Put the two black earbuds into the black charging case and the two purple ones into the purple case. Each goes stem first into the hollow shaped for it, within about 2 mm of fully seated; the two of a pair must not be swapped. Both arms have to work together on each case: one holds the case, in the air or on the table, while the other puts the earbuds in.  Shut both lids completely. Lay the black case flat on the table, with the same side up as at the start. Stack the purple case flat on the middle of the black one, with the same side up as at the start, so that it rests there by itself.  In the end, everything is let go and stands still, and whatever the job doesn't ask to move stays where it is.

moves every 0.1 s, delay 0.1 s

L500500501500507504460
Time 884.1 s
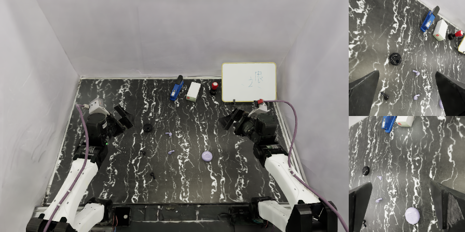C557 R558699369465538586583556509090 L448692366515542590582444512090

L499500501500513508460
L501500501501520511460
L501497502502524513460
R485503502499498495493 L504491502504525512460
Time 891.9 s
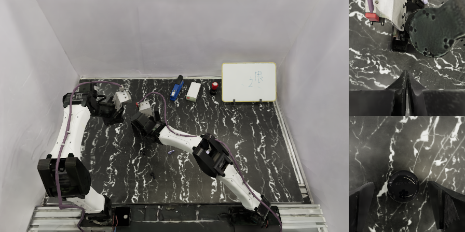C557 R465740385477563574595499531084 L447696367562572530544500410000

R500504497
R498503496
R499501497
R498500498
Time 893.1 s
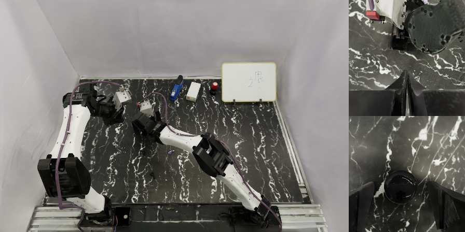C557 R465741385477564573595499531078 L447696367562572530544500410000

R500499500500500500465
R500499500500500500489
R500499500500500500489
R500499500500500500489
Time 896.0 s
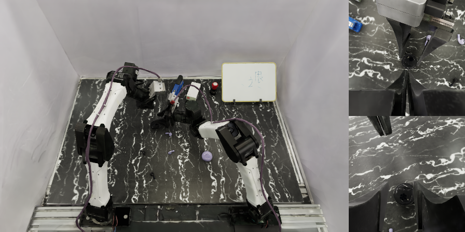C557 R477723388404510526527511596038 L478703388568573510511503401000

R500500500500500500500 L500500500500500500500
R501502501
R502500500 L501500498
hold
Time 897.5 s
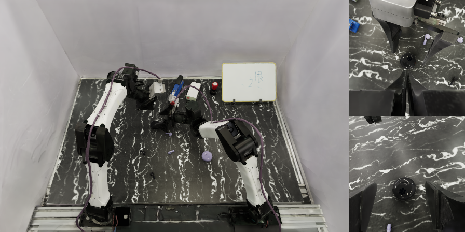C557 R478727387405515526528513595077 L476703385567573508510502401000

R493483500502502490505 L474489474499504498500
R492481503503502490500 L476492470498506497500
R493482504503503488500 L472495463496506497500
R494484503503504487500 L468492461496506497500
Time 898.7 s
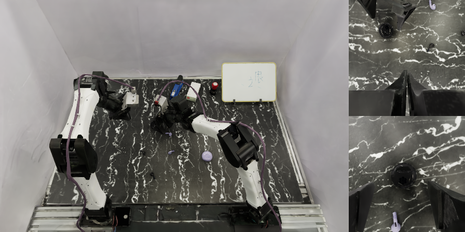C557 R477730386420551532540506591083 L454696368567574504503502400000

R498502500501502490500 L503500492497501496500
R500505502500502490500 L503500492497501496500
R497505503500502490500 L502500493497500497500
R495507503500502491500 L501500495498500498500
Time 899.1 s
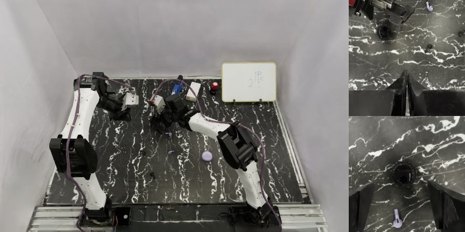C557 R477730386426558534543502590083 L455696367569573502502501400000

R495511502500501493500 L500500498
R497513500499500494500 L500500499
R498511500499499496500
R496506502
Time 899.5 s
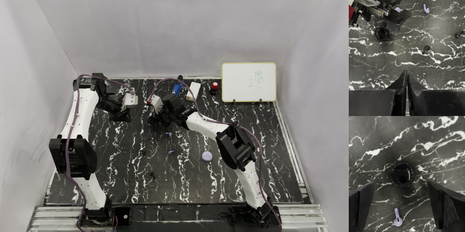C557 R477731386430563535544500590083 L455696366570572501502500400000

R494502503
R493501504
R494501503
R496502500
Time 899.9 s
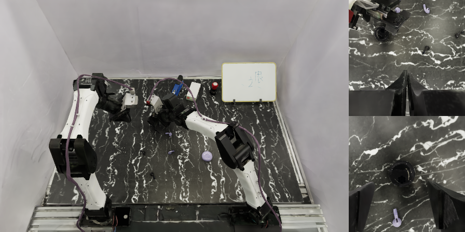C557 R477732386431564534544499590083 L455696365570572501502500400000

R498502499
hold
hold
hold
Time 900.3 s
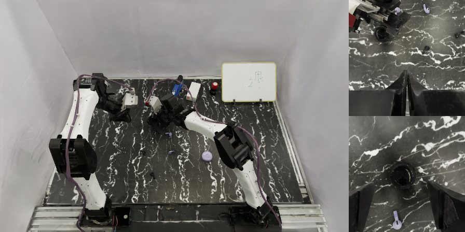C557 R476732386431564534543499590083 L455696365570572501502500400000

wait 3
R496504502500502501500
R491509504500504501500
R491509504500504501500
R491511504500504501500
R493508504501504502500
R493505507501504503500
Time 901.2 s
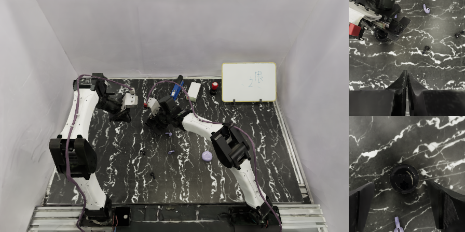C557 R474737386433566534545499590083 L455696365570572501502500400000

R494504507502503503500
R495505506501503503500
R496504504501503502500
R496504503501502502500
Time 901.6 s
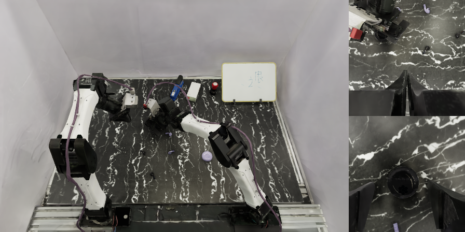C557 R474739387433565535546499589083 L455696366570572501502500400000

R496505503501502502500
R497503502
R497502502
R498500502
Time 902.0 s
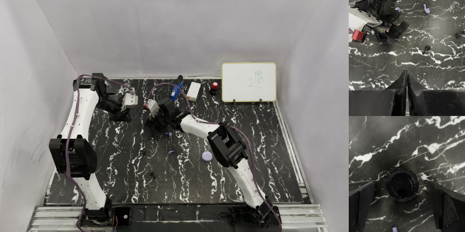C557 R473741388433565536546499589083 L455696366570572501502500400000

R498500501
R498500501
hold
hold
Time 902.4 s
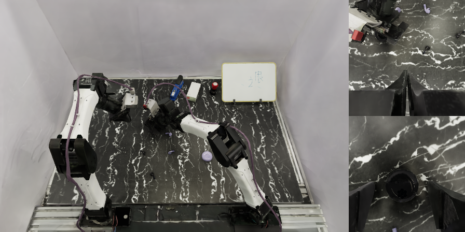C557 R473741388433564537547498588083 L455696366570572501502500400000

R500502500
R501503499
R502504498
R502505498
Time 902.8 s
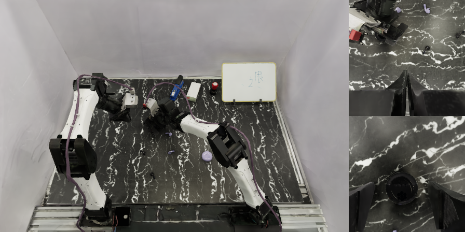C557 R472740389432563538548498588083 L455696366570572501502500400000

R502505497
R502504498
R502503498
hold
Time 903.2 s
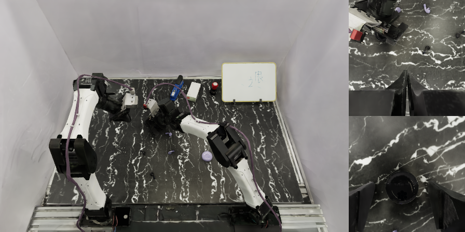C557 R472741388432563538548499588083 L455696366570572501502500400000

hold
hold
hold
R500499500500500500460
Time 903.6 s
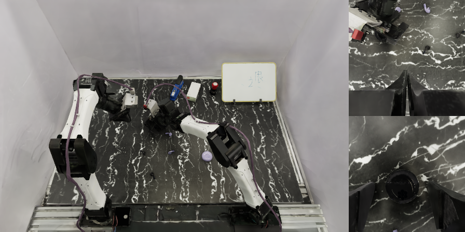C557 R473741388433564537548499588083 L455696366570572501502500400000

R500499500500500500460
R500499500500500500465
R500499500500500500489
R500499500500500500489
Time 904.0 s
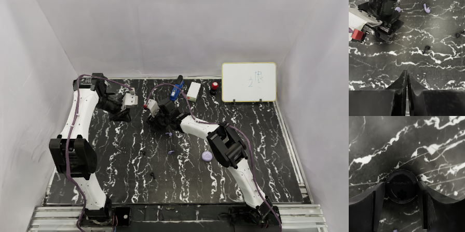C557 R473741388433564537548499588049 L455696366570572501502500400000

R500499500500500500489
R502486501502496506490
R504474502503493512490
R506465502505489517490
R507456501505486521490
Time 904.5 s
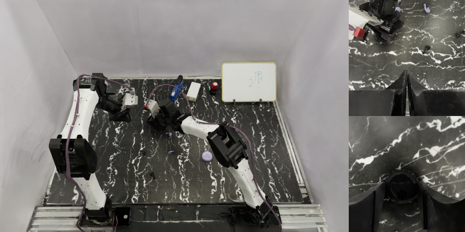C557 R472741387429560536545500589049 L455696366570572501502500400000

R506451504507486522490 L512501510
R504446506509486523490 L523503520
R499443507511487523490 L529503526
R497440506512487523490 L534507534
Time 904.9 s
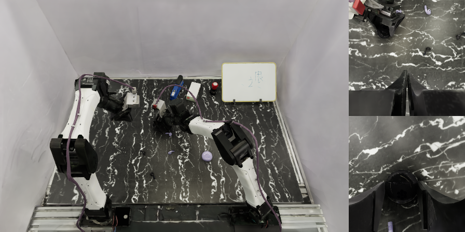C557 R476739386418550528537508593049 L458695367570572501501500400000

R498438506513487524490 L533511537499499499500
R500441505512488522490 L529512535
R502443505512488523490 L531514535
R504444505511488523490 L533515534
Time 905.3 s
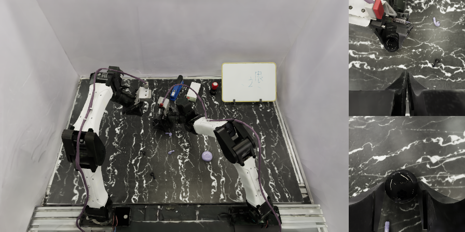C557 R476734387409535522526508596049 L468697375570572500500500400000

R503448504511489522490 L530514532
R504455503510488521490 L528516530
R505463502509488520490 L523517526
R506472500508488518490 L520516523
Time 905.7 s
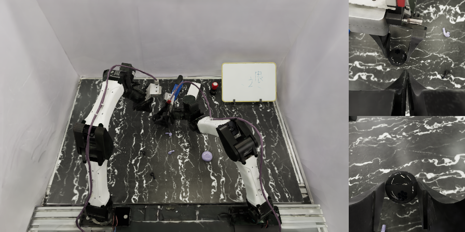C557 R476723388402515516517505598044 L476701382570571499500499400000

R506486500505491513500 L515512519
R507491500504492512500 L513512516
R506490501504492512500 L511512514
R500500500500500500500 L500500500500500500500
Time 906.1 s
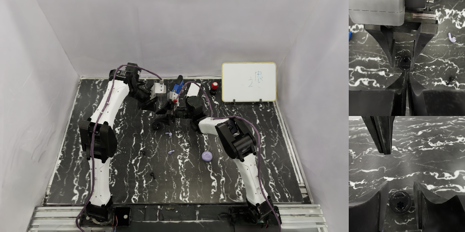C557 R476720388400502508508503600038 L480704385570572499501498400000

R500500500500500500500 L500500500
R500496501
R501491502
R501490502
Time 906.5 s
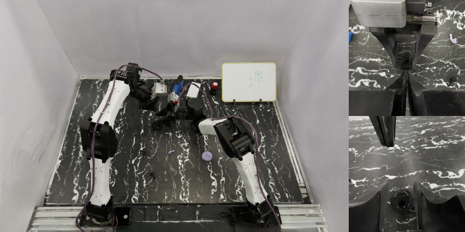C557 R477722387400501506506505600038 L481704385570572500501499400000

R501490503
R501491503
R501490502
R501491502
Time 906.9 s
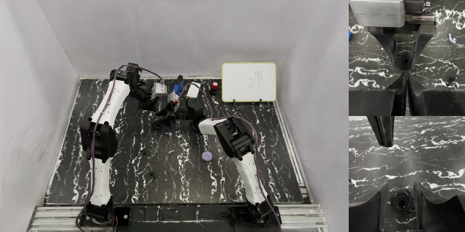C557 R477722387400501506506505600038 L481704385570572499501498400000

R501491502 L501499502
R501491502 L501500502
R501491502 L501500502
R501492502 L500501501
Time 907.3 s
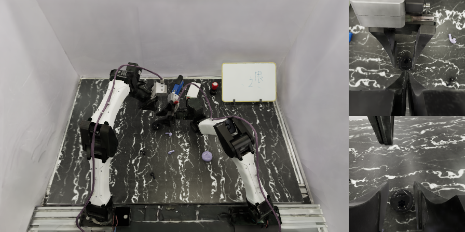C557 R477722387400501506506504600038 L481704385570572499501498400000

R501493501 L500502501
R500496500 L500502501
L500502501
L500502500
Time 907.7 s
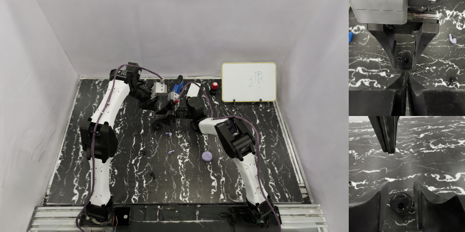C557 R477720387400500506506503600038 L481704385570572500501499400000

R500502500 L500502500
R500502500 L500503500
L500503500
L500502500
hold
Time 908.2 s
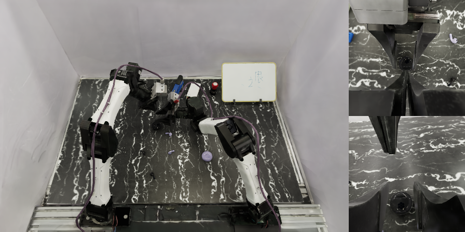C557 R477720387400500507507503600038 L481704386570572500500499400000

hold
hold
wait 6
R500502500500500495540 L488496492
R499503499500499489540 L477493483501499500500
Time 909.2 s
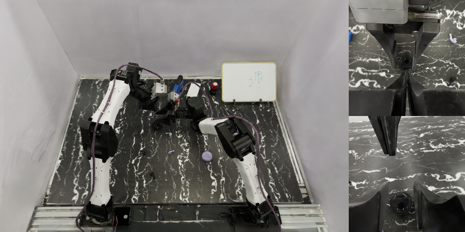C557 R477720387400501507507503600043 L481704385570572499500498400000

R498503498500499485535 L466490474
R498496499501499488508 L470485478
R497492499503498488505 L470477480505499499500
R496495498502497486500 L471479476504500499500
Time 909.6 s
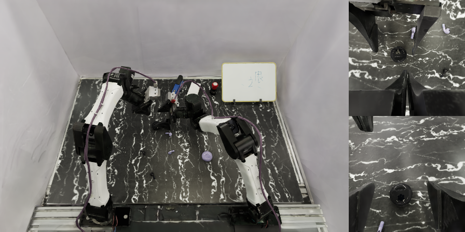C557 R478723388401513507508504600082 L473704380569572499502497400000

R497500497502497483500 L466484467
R498502496501497482500 L461484465
R499503494501497482500 L463483466
R500504494501498484500 L469485467
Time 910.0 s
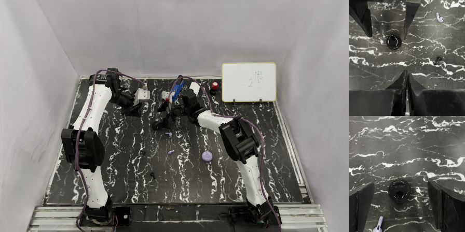C557 R477724388404527506507502600083 L463700374569573501503499400000

R501504495501498486500 L476487470501501498500
R501509494500498483500 L486492477
R501510495500497480500 L494494483
R499508496501497483500 L499496488
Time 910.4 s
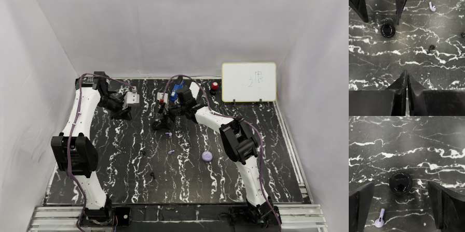C557 R478726387409542505506501600083 L455697369568573503503501400000

R500518494499497485500 L501497490
R503532491496498486500 L501497490498500498500
R504537492494498486500 L501496490
R501534495495498488500 L501496491
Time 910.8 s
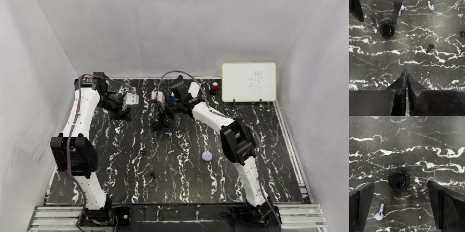C557 R478724387415553506505497600083 L455697368568573502502501400000

R499530496496498489500 L501496494
R498527495497498490500 L501497497
R498524494497498492500
R498521495497498494500
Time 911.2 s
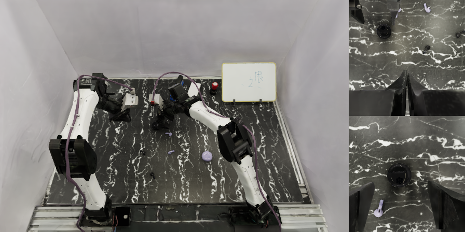C557 R478728387421561505504497600083 L455695366569572502502500400000

R498518496497498496500
R497516497497498498500 L499502501
R496515498498498499500 L499502501
R495515497498498499500 L499502501
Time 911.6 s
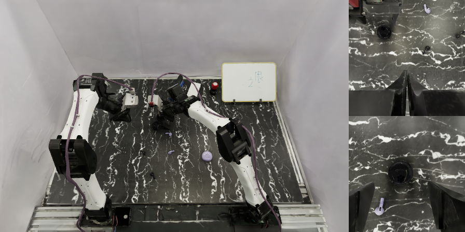C557 R479730386423563505504497600083 L455695366570572502502500400000

R496513497
R496508497
R497501498
R498496500
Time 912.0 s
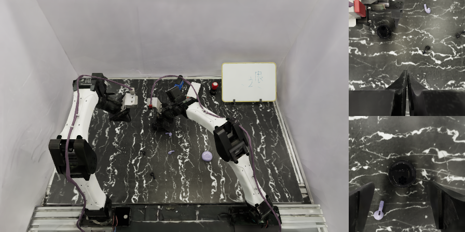C557 R478734385424565502503500600083 L455695366570572502502500400000

R499495501
R500497500
R500497500
R500497500
R500497500
R500497500
R500498500
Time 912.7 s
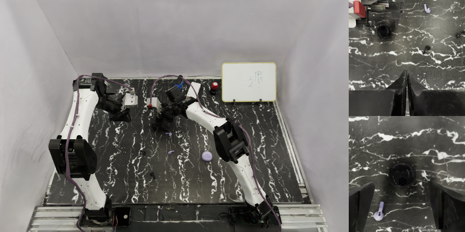C557 R478734385424565502502499600083 L455695366570572502502500400000

R500498500
R500498501
hold
R500498501
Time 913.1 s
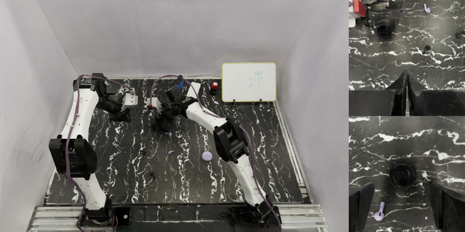C557 R478734385424564502502500600083 L455696366570572501502500400000

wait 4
R495503500500499501500
R490506500500498501500
R490507500
R489512500500497501500
R491520497499497499500
R492524497498497499500
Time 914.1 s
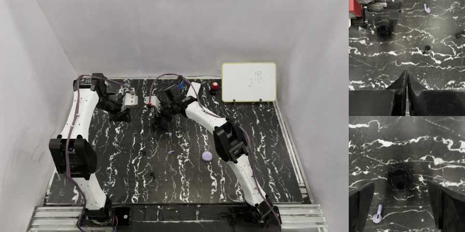C557 R476732386422563502501498600083 L455696366570572501502500400000

R494524497
R495522497
R496518498
R496517498
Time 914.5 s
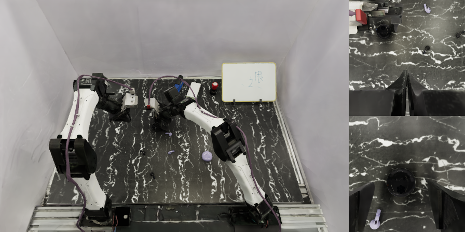C557 R475736386422563501500499600083 L455696366570572501502500400000

R497520497
R497520497
R498520496
R499519495
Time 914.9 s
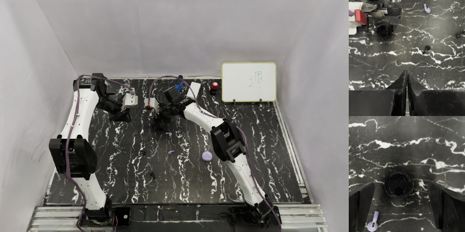C557 R474736387422562501500497600083 L455696366570572501502500400000

R499518495
R499517495
R499517495
R499517495
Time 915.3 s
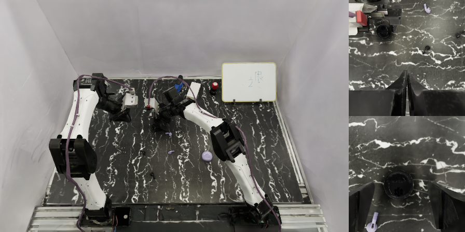C557 R474736387422562501499497600083 L455696366570572501502500400000

R500513495
R500508497
R501502499
hold
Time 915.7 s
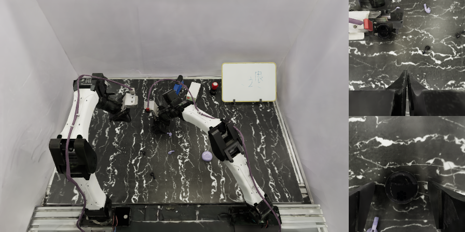C557 R474741386423563499499499600083 L455696366570572501502500400000

hold
R501500500500500500460
R501500500500500500460
R501500500500500500465
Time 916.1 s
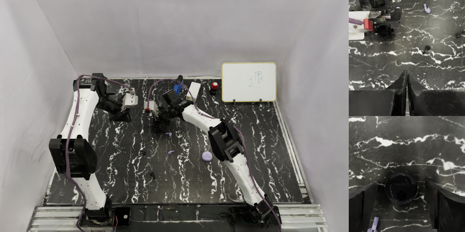C557 R474741385423563499498499600061 L455696366570572501502500400000

R501499500500500500489
R501499500500500500489
R501499500500500500489
R501497500
R501493500
R501492500
R501493500
R501493500
R501493500
R501493500
R501493500
R501493500
R501493500
R501493500
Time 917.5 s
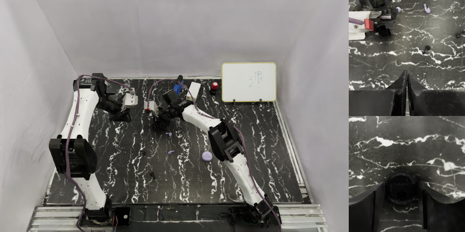C557 R474741385422563499498499600049 L455696366570572501502500400000

R500493500
R499493501
R499493502
R499494503
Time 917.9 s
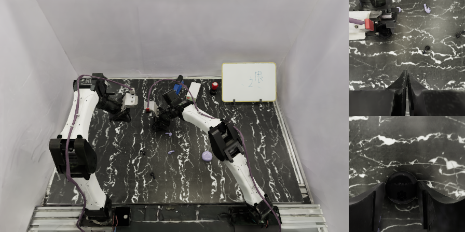C557 R474741385423564498498501600049 L455696366570572501502500400000

R498494503
R498494503
R498494503
R499494503
R498494503
R498494503
R498494503
R499495503
R498495503
R498495502
R499497502
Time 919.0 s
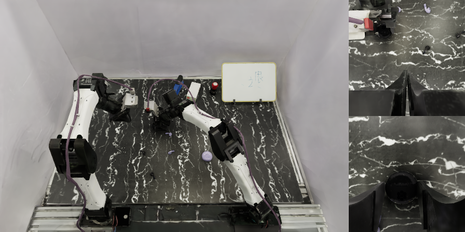C557 R474740385423564498498500600049 L455696366570572501502500400000

hold
hold
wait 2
R506493501500501504490 L512501510
R512485502500501508490 L523503519
